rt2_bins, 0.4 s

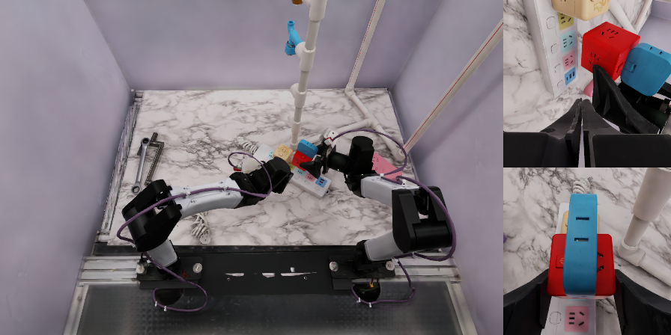R 344 -152 126, 54 81 -24, 83 -55 3, 60. L 268 -77 142, 68 -38 -62, 53 -31 78, 0. Camera -168 44 968, 49 0 -87, -1 -100 0

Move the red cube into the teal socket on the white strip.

0 128 128 128 127 127 129 199 128 128 128 128 128 128 255
